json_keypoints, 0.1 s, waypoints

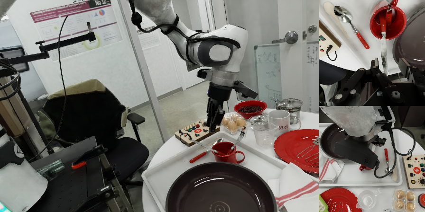R 590 48 187, -35 17 -92, -44 -90 1, 46. Camera 240 -475 551, 31 88 -35, 87 -41 -27
{"arm": {"points": [631.8, 27.9, 297.2, 604.2, 77.5, 186.4, 575.1, 18.6, 186.8]}}

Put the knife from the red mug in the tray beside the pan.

{"arm": {"points": [642.5, 32.6, 287.0, 610.1, 81.2, 177.1, 584.8, 20.3, 177.5]}}
